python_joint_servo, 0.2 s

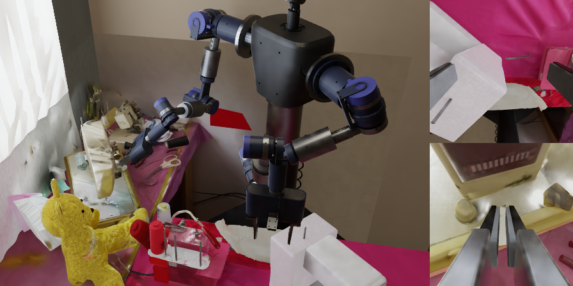R joints 102 -89 -94 -100 -32 84 51, 507 -372 111, 59 -41 -70, -56 -83 0, 5. L joints 26 105 -121 -105 68 144 7, 410 486 334, 0 1 -100, 69 -73 -1, 90. Camera 1116 1241 1359, -46 -69 -56, -83 56 0
right.servo_j([1.787, -1.546, -1.649, -1.747, -0.558, 1.459, 0.883])
right.gripper.move(0.005)
left.servo_j([0.446, 1.829, -2.113, -1.841, 1.182, 2.518, 0.116])
left.gripper.move(0.090)

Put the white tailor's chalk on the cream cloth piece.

right.servo_j([1.784, -1.545, -1.648, -1.744, -0.554, 1.451, 0.889])
